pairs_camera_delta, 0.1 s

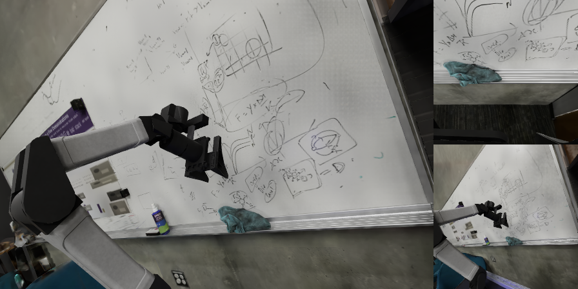R -4 97 687, 65 39 65, 76 -24 -61, 73. Camera 472, -38 -92 -8

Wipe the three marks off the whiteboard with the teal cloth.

position x=+1 y=+6 z=+11 rotation rx=-2.7 ry=-1.4 rz=-1.9 grip=-31
